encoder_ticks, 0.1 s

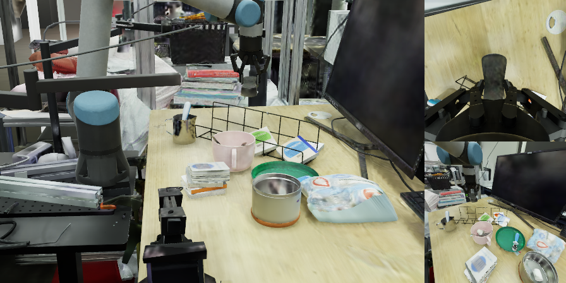R joints -169 -80 103 -116 -86 -59, 508 250 188, 3 8 -100, 94 -35 0, 43. Camera 27 -1256 586, 21 91 -37, 97 -23 0
121,1139,3220,733,1072,1378,43

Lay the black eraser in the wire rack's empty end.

90,1079,3298,695,1090,1622,3
